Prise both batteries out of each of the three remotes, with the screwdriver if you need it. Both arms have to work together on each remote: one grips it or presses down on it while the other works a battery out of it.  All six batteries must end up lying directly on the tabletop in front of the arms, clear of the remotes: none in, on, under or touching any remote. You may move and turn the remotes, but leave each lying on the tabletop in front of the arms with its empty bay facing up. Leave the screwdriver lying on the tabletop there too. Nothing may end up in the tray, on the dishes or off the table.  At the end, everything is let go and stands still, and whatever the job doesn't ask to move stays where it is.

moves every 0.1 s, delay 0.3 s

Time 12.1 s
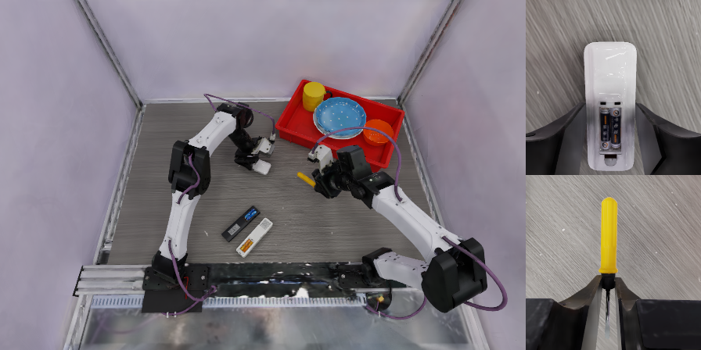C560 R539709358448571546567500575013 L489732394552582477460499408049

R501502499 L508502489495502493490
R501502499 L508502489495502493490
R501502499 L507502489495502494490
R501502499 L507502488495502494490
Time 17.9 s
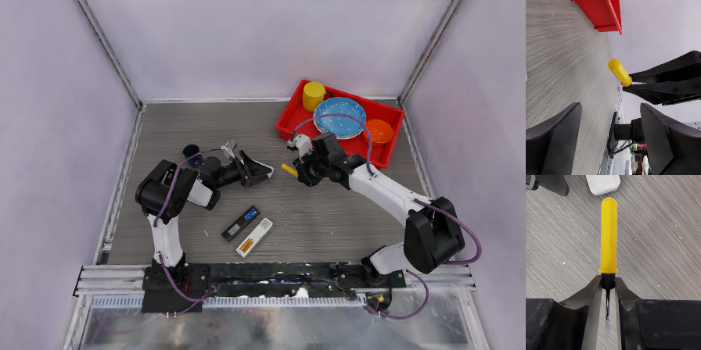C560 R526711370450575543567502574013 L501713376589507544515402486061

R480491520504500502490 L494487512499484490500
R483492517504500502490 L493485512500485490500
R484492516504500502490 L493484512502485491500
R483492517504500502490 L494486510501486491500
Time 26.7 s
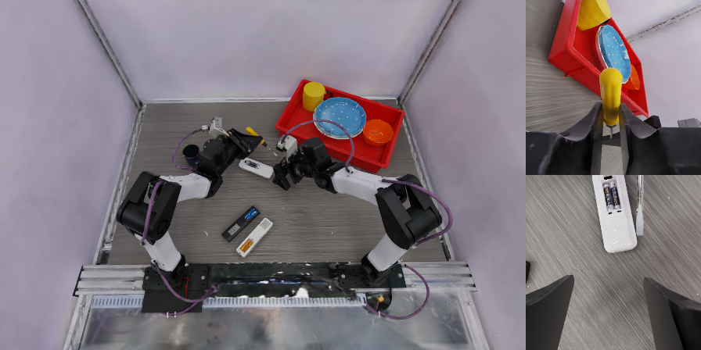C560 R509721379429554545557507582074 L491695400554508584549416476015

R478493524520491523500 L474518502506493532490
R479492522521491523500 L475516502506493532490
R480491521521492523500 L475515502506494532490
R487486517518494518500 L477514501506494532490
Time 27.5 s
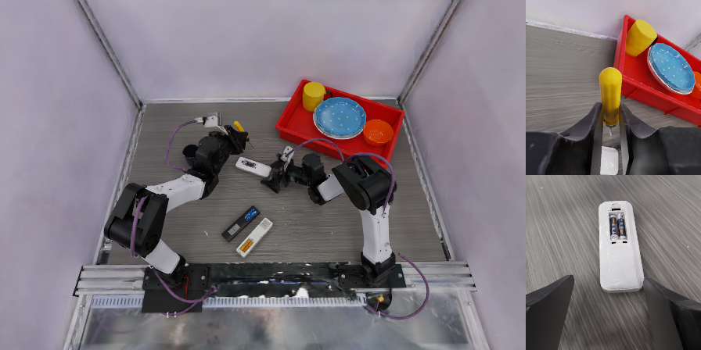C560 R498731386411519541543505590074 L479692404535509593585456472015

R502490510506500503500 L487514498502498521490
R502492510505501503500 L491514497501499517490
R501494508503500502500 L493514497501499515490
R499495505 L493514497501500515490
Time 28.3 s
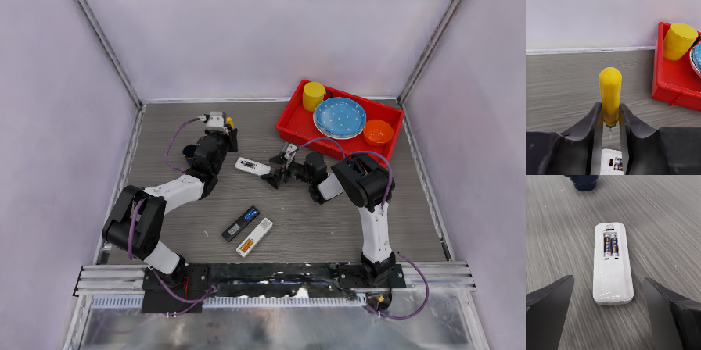C560 R497726388409510541542501591074 L471690406524506597596485477015

R500502500 L499518494497502508490
L500521493496502507490
R500502500 L501521493496503506490
L502521493495503505490
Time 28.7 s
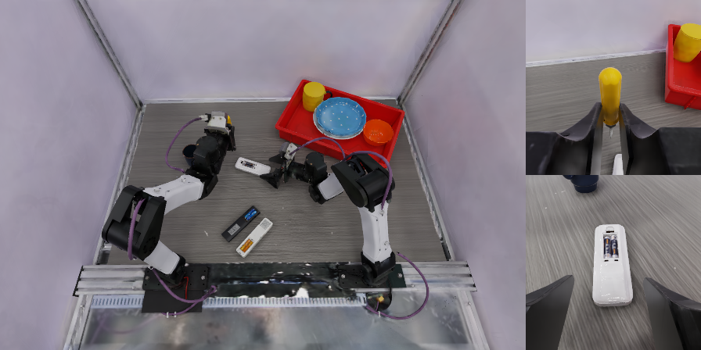C560 R497726388409509541541501591074 L469688407521503598598496479015

L502520494495503504490
R500502500 L503515496496502503490
R501502499 L503511497497502502490
R501502499 L503508498497502501490
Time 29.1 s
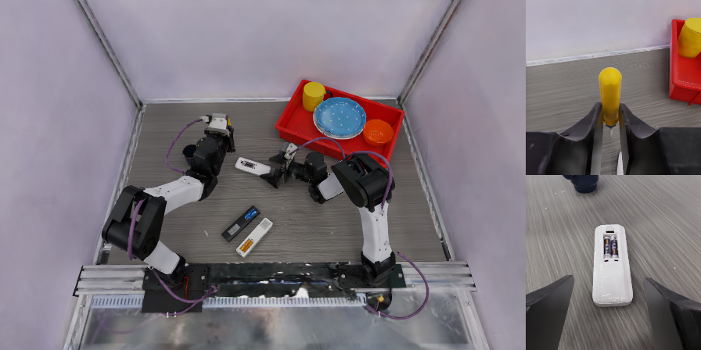C560 R497726388409509541541501591074 L468690406520504598598499480015

R501502499 L502507499
R501502499 L501506500
L500504500
L500502500
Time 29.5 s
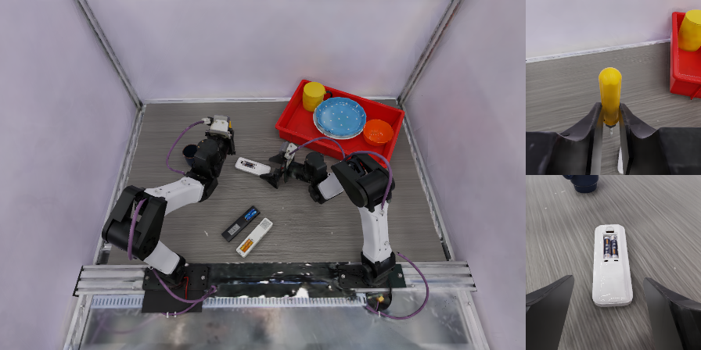C560 R497726388409510541541501591074 L468691405521506598598500479015

hold
hold
hold
hold
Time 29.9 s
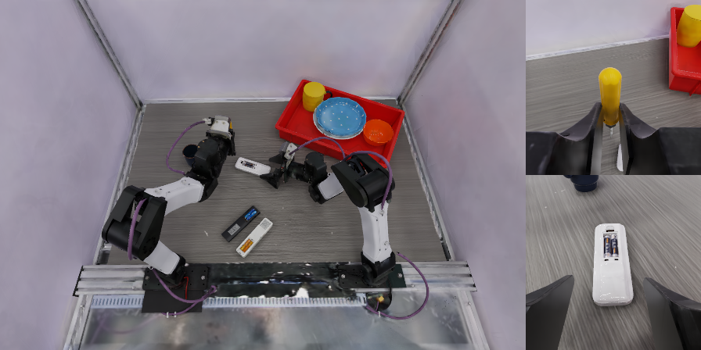C560 R497726388409510541541501591074 L469693405522508597597500477015

R499505501500498500500 L513504495501502499490
R498510503500496500500 L527508489502505499490
R496514505500495500500 L536510485502507499490
R496514505501496500500 L541511484503507499490
R496511503503497501500 L538510485504506498490
R497508502504497501500 L534507487505504498490
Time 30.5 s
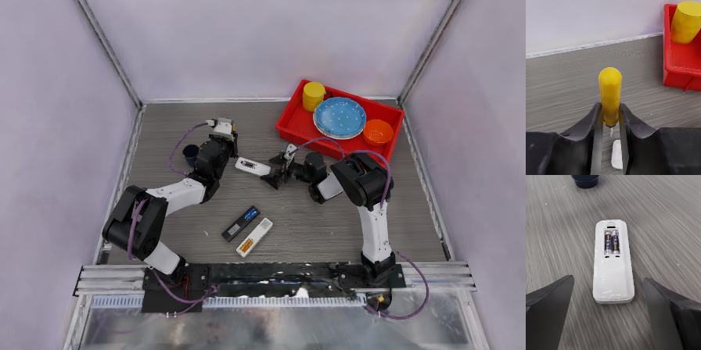C560 R497728388409511540540502591074 L471694404525508597597501475015

R497506503505498502500 L525510491505502498490
R497504504505499502500 L516512496504500498490
R498504503504499501500 L505514500504498498490
R499503502 L500516502504497498490
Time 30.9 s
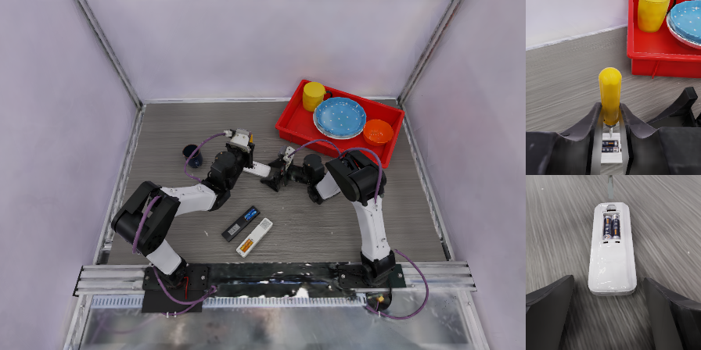C560 R497735389408513537538505592074 L487699396537508593593501463015

R499503501502499500484 L497508503504497498490
R499503501501500499484 L497500504504497498490
R499503501501500499489 L498493504504498497490
R499503500 L498492504504498497490
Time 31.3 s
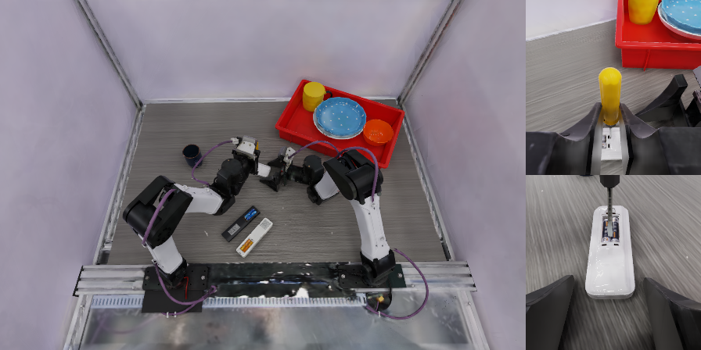C560 R496735389408510537537502593072 L491706395539508592592501461015

R499502500 L498494503504498498490
R499503500 L498495502503498499490
R499502500500500500475 L498498502
R500502500500500500475 L497500502
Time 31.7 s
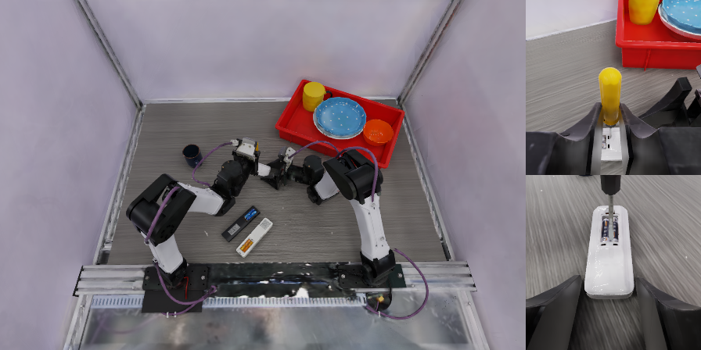C560 R496735389408510537537502593058 L491706395539506592592500461015

R500502500500500500482 L498502501
R501502499499500500486 L499502500
R500502499499500500486
R501502499499500500486
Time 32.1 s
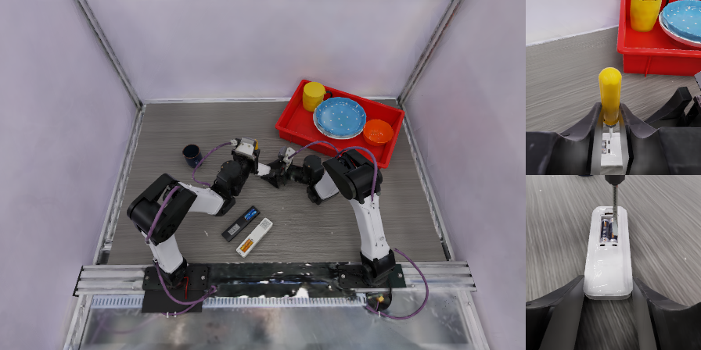C560 R496735390408510537537501593048 L490705395537504593593500463015

R502512495495500498490
R504520493492500496490
R505526491490500494490
R505526491490500494490
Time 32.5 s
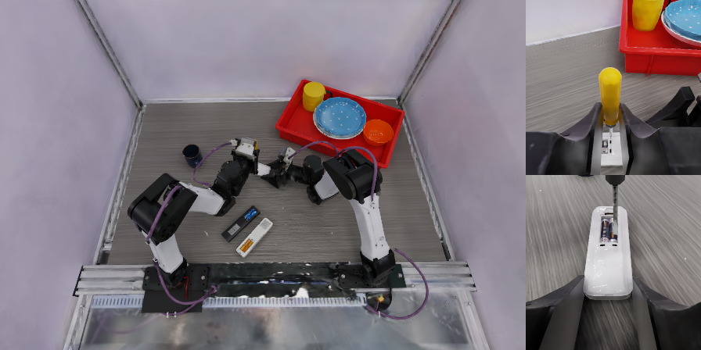C560 R496735390408509537537501593048 L490705396537504593593500463015

R506531489488500494490
R507534487486501493490
R508537486485501492490
R508540485484501492490
R510542485483501491490
R510544484483501491490
R511547482481501490490
R511548481481501490490
R511548482481501490490
R511548482481501490490
R511548482481501490490
R511548482481501490490
R511548481481501490490
R510548481481501490490
R510548481481501490490
R511548482481501490490
R511548482481501490490 L499503500
R511548482481501490490 L498507500499500500490
R511548481481501490490 L498510501
R511548482481501490490 L500511501
R511548482481501490490 L501510501
R511548481481501490490 L501507501
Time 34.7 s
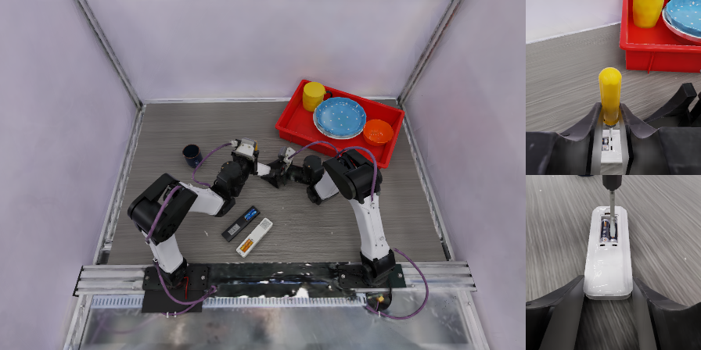C560 R496735390408509537537501593048 L490707395537505593593501463015

R511548481481501490490 L499510500500499500490
R511548481481501490490 L498517499497499502490
R511548481481501490490 L495526497494499504490
R511548481481501490490 L492534496491498507490
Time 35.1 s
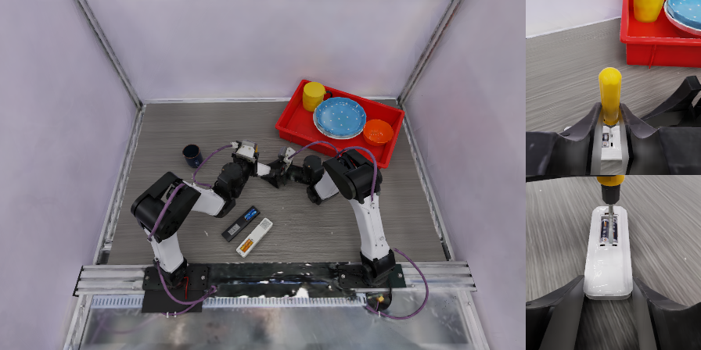C560 R496735390408509537537501593048 L490709395537506593593501463015

R511548482481501490490 L490536496490498508490
R511548481481501490490 L489538497490497509490
R511548481481501490490 L487538497490497509490
R511548481481501490490 L488538496490497510490
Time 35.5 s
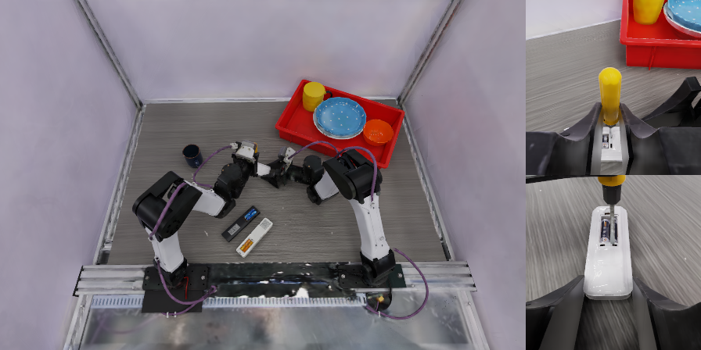C560 R496735390408509537537501593048 L490709395537505593593501463015

R511548482481501490490 L487538497490496510490
R511548481481501490490 L486538497490496510490
R511548481481501490490 L484538497490495511490
R511548481481501490490 L483539498490495511490
R511548481481501490490 L482539498490494512490
R511548481481501490490 L480539499490493512490
R511548481481501490490 L479539499490493512490
R511548482481501490490 L478540499490493512490
R511548482481501490490 L479535500491493511490
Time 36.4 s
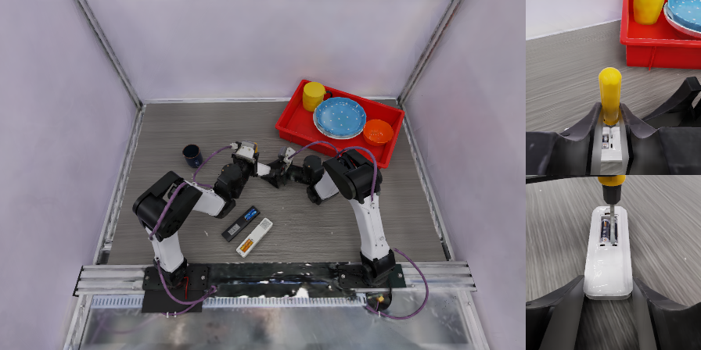C560 R496735390408509537537501593048 L490709395537505593593501463015

R511548482481501490490 L478532501492492511490
R511548482481501490490 L478538499491493511490
R511548481481501490490 L479542498490494511490
R511548481481501490490 L479546496489495511490
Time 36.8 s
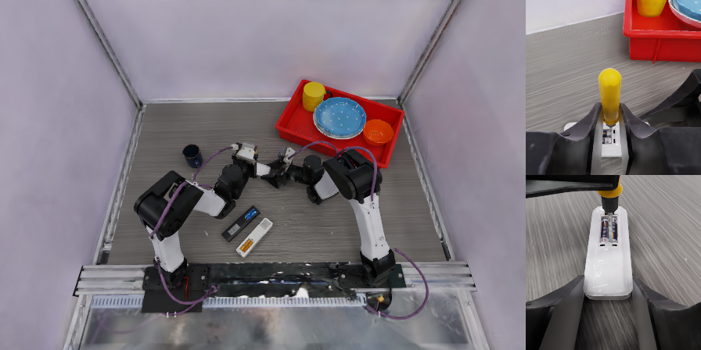C560 R496735390407509537537501593048 L489712395535507593593503464015

R511548482481501490490 L479546496489495511490
R512548482481501490490 L479546496489495511490
R512548482481501490490 L482547495488496511490
R511548481481501490490 L485547494487497511490
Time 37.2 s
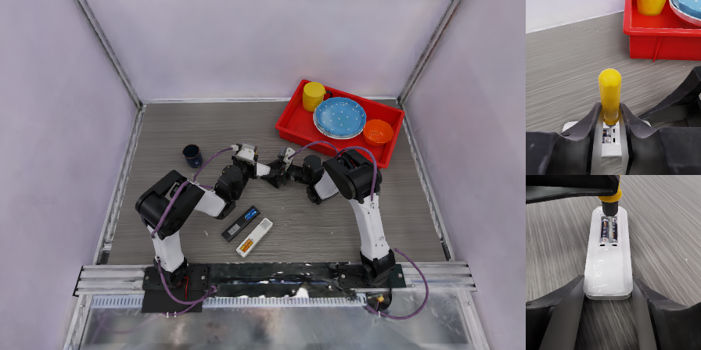C560 R496735390407509536536501593048 L489713395535507593593503464015

R511548481481501490490 L488548493486499510490
R511548481481501490490 L490549492485500510490
R511548481481501490490 L491549492485500510490
R511548481481501490490 L491549492485500510490
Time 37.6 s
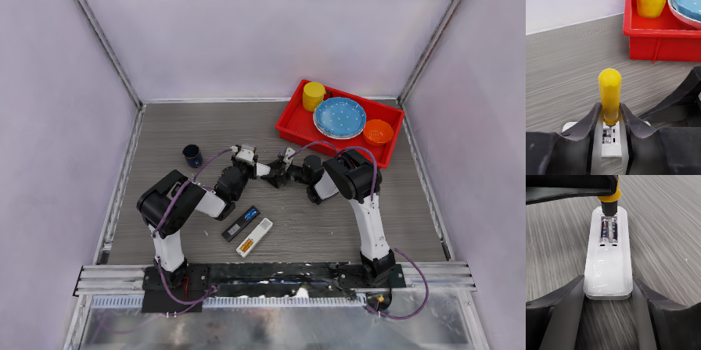C560 R496735390407509536536501593048 L488713394536506593593503464015

R511548481481501490490 L490549492485499510490
R511548482481501490490 L490549492485499510490
R511548481481501490490 L490549492485499510490
R511548481481501490490 L490549492485499510490
R511548481481501490490 L490549492485499510490
R511548481481501490490 L490549492485499510490
R511548482481501490490 L490549492485499510490
R511548481481501490490 L496549488486501516490
R511548481481501490490 L502549485488502522490
R511548481481501490490 L507549483491503528490
R511548482481501490490 L508548484495502532490
R512548482481502490490 L510548484497502533490
R512548482481502490490 L511548484498503534490
R511548482481502490490 L513547484499504535490
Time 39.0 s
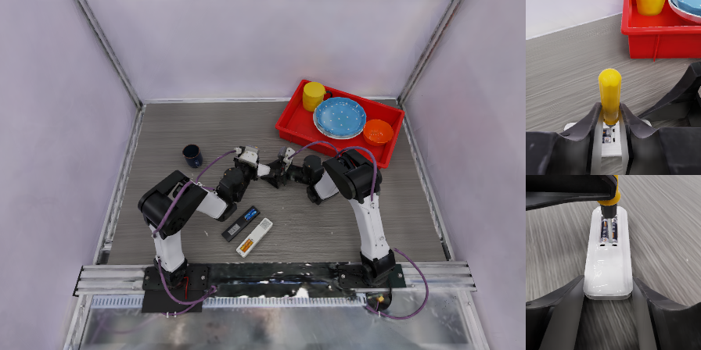C560 R496735390407509536536501593048 L489713394535506593593508464015

R511548482481502490490 L514547484500505536490
R512548482481502490490 L516544485502506536490
R512548483481502490490 L518540486503506535490
R512548483481502490490 L515531490502506528490
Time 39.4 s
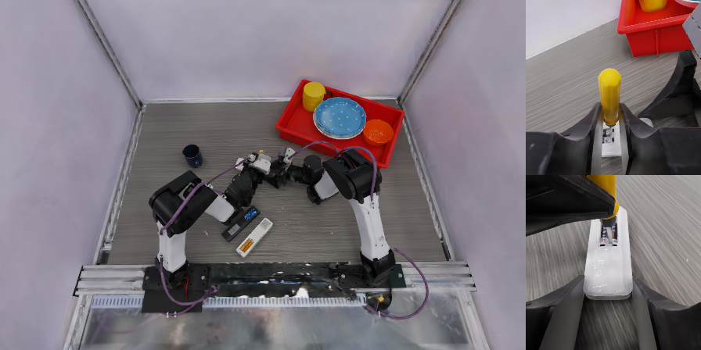C560 R496735390407509536536501593048 L494714392532502595590529469015

R512548482481502490490 L512521494501505520490
R512548482481502490490 L513504496501504509490
R512548482481502490490 L516490497502503503490
R512548482481502490490 L515482498500502497490
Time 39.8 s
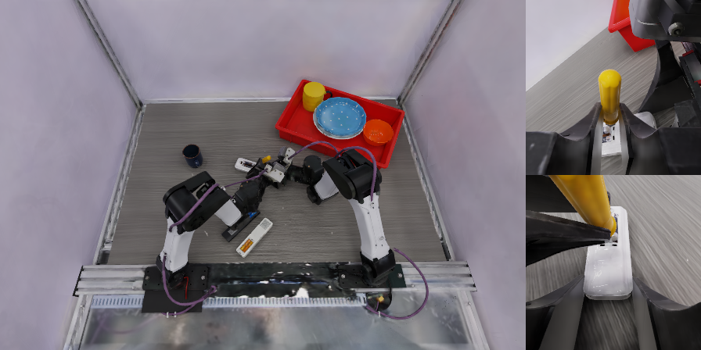C560 R496735389407509536536500593048 L497716389534501594580553471015

R512548483481502489490 L515474498497502492490
R512548483481502489490 L508463501494502484490
R512548483481502489490 L502455505491501477490
R512548483481502489490 L486462511490500473490
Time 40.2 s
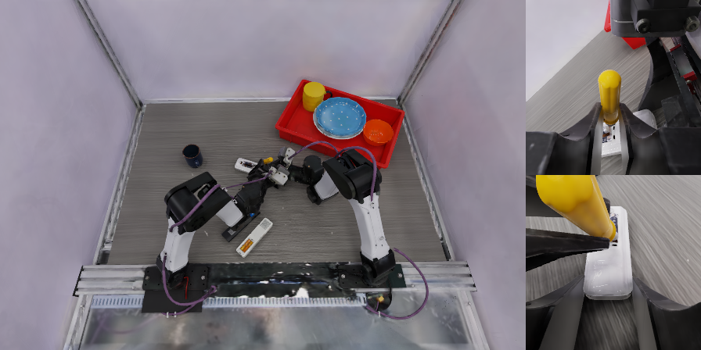C560 R496735389407509535536500593048 L498717389534502594576558471015

R512548483481502489490 L473474516489500473490
R512548483481502489490 L470488517490500477490
R512548483481502489490 L466498514488501479490
R512548483481502489490 L470500509488503480490
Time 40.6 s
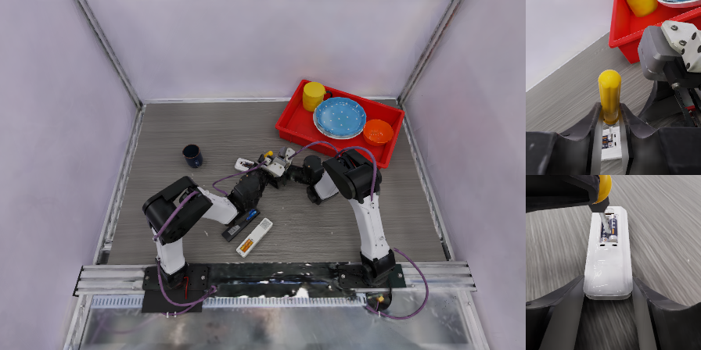C560 R496735389407509535535500594048 L498705389536502593584542467015

R512548483481502489490 L473496507490504480490
R512548483481502489490 L476492507492503480490
R512548483481502489490 L483494505493503482490
R512548483481502489490 L487497504494504485490
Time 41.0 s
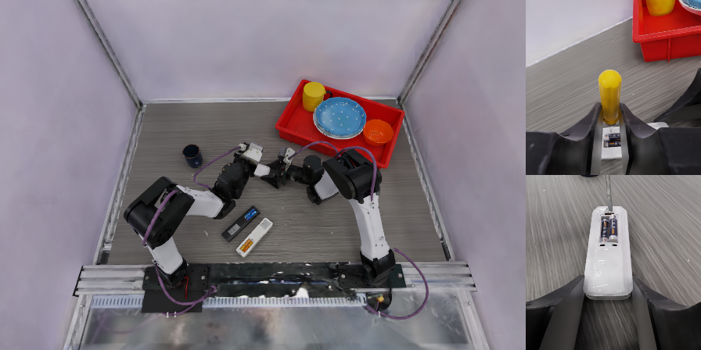C560 R496735389407509535535500594048 L485705394533506594591524466015

R512548483481502489490 L489498503495503487490
R512548483481502490490 L492496502497503489490
R512548483481502489490 L497496501498502492490
R511548483481502489490 L500497500500502494490
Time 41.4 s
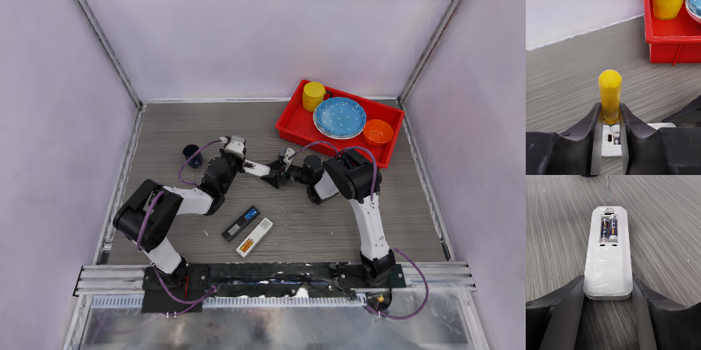C560 R496735389407509535535500594048 L478705397534508594593509465015

R512548483481502489490 L500499500501501495490
R512548483481502489490 L499502501501501495490
R512548483481502489490 L499502502502500495490
R512548483481502490490 L499501503502500495490
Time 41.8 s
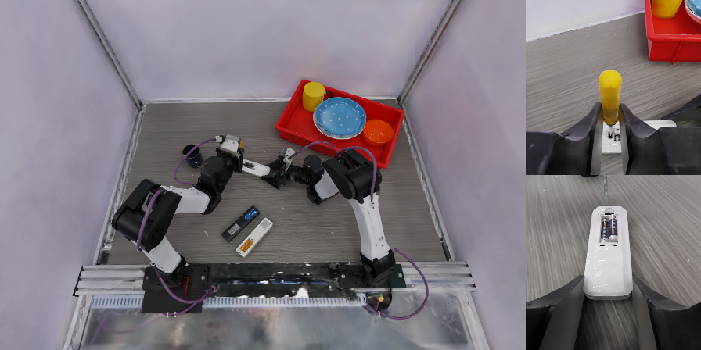C560 R496735389407509535535500594048 L477706397535510593593504464015

R512548483481502489490 L499499503502500496490
R512548483481502489490 L499495504502500496490
R512548483481502489490 L499493504502500496490
R512548483481502489490 L499494504502500496490
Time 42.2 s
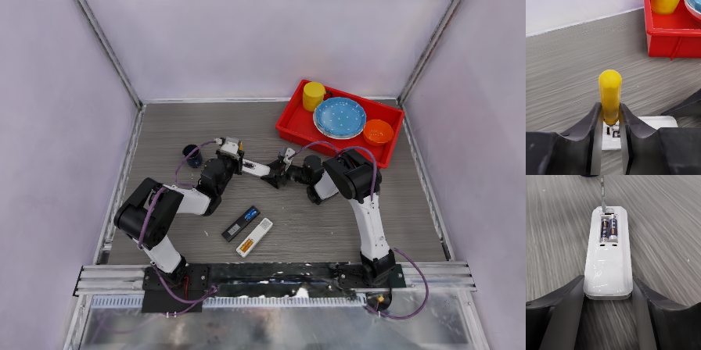C560 R496735389407509535535500594048 L477709396536510593593503464015

R512548483481502489490 L499494504502500496490
R512548483481502489490 L499495504502500496490
R512548483481502489490 L500496503
R512548483481502489490 L501498501
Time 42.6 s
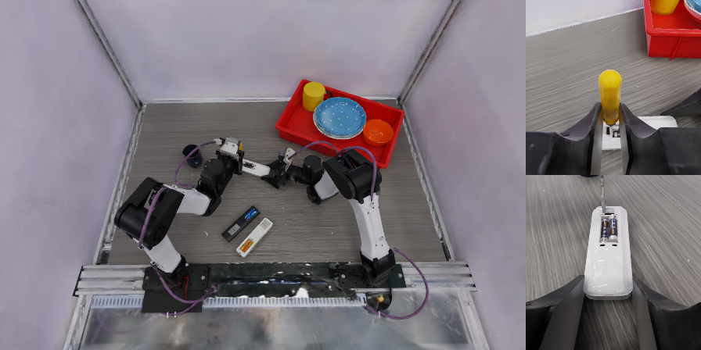C560 R496735389407509535535500594048 L476708396536510593593502464015

R512548483481502489490 L501498501
R512548483481502490490
R512548483481502489490
R512548483481502489490
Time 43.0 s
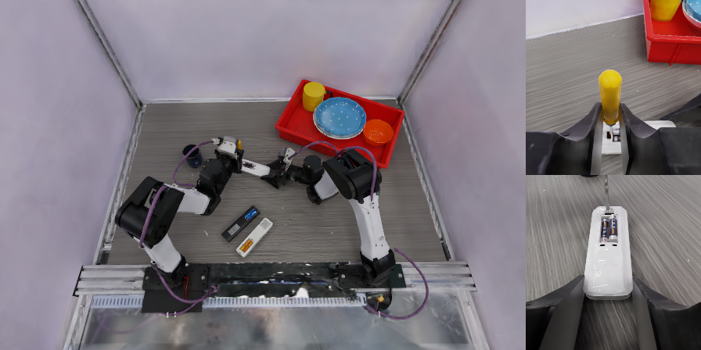C560 R496735389407509535535500594048 L476707397536507593593500464015

R512548483481502489490 L499503500498499501490
R512548483481502489490 L499506500496499502490
R512548483481502489490 L499508500496499502490
R512548483481502489490 L499509500497499502490
R512548483481502489490 L498513499495499503490
R512548483481502489490 L497521497493499504490
R512548483481502489490 L497526495491499505490
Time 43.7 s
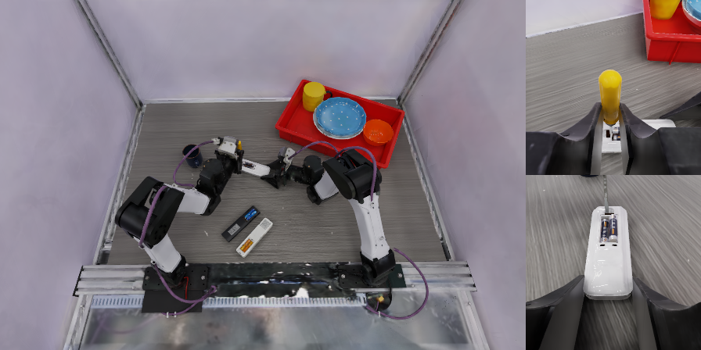C560 R496735389407509535535500594048 L476708397536508593593500463015

R511548483481502489490 L498531493489500506490
R512548483481502489490 L499531492489501505490
R512548483481502489490 L500532491488501505490
R512548483481502489490 L502532490488502504490
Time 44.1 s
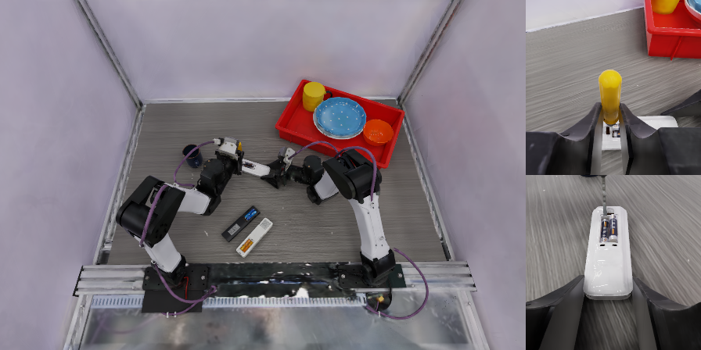C560 R496735389407509535535500594048 L476710397536510593593500463015

R512548483481502489490 L503532490488502504490
R512548483481502489490 L504532489488503504490
R512548483481502489490 L505532489488503504490
R512548483481502489490 L506531488488504503490
R512548483481502490490 L507531488488504503490
R512548483481502489490 L508531488488505503490
R512548483481502489490 L509524488490505502490
R512548483481502489490 L509521488491505502490
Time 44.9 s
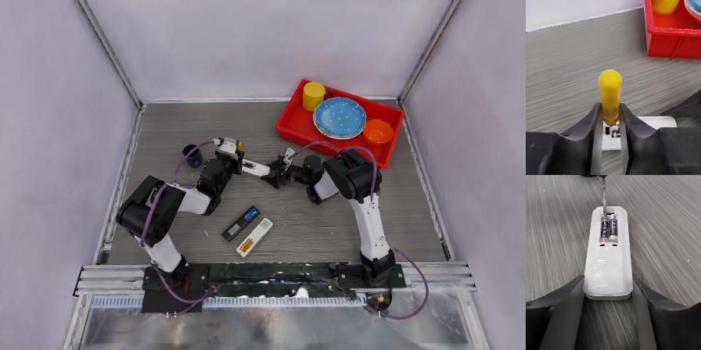C560 R496735389407509535535500594048 L476711397537511592593499463015

R512548483481502489490 L510521487491506501490
R512548483481502489490 L511521487490506501490
R512548483481502489490 L512522486490507501490
R512548483481502489490 L510529486489506502490
R512548483481502489490 L508534486489505503490
R512548483481502489490 L506538485488504504490
R512548483481502489490 L505541485487504504490
R512548483481502489490 L502543484486503506490
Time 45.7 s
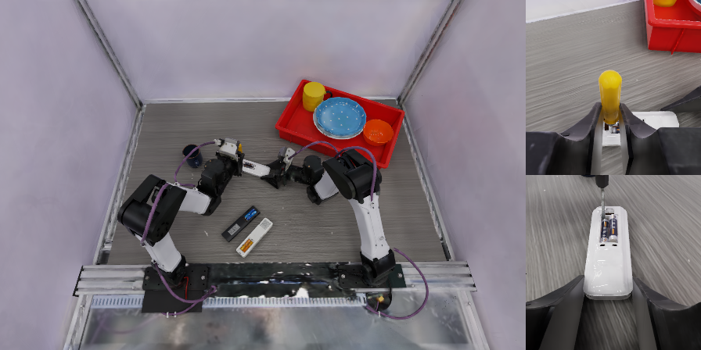C560 R496735389407509535535500594048 L476713396537513592593499463015

R512548483481502489490 L500544484486503507490
R512548483481502489490 L497546484485502509490
R512548483481502489490 L494548484484501510490
R512548483481502489490 L492549484484500511490
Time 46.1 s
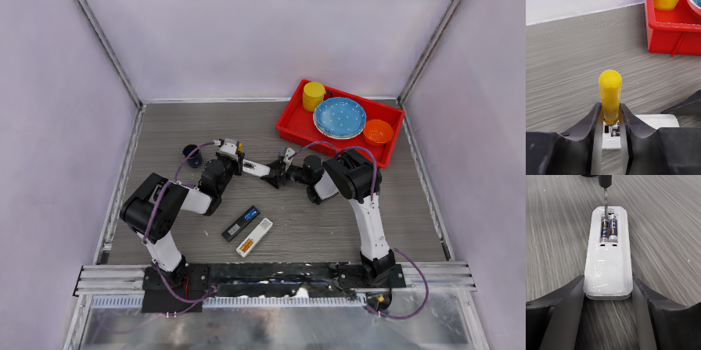C560 R496735389407509535535500594048 L476713397536511593593498464015

R512548483481502489490 L493549484484500511490
R512548483481502489490 L494549483484501511490
R512548483481502489490 L494549483484501510490
R512548483481502489490 L494549483484500510490
R512548483481502489490 L495549483484501510490
R512548483481502489490 L495549482484501510490
R512548483481502489490 L494549483484501511490
R512548483481502489490 L495549482484501511490
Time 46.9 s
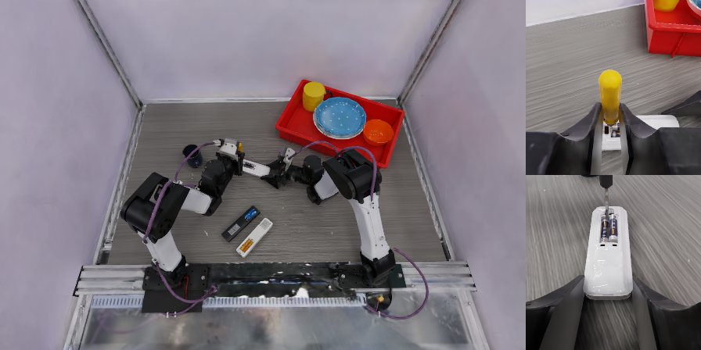C560 R496735389407509535535500594048 L477713397536511593593498464015

R512548483481502489490 L495549482483501510490
R512548483481502489490 L494548483484500510490
R512548483481502489490 L493548484483500511490
R512548483481502489490 L493548484483500511490
